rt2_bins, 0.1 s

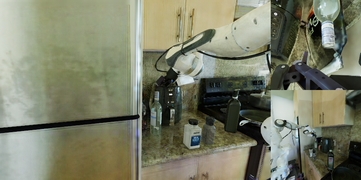R 628 168 344, 65 20 -74, -29 96 0, 88. Camera -167 661 530, 91 -36 -22, -37 -93 0

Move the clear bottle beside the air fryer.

0 128 128 127 128 128 128 0
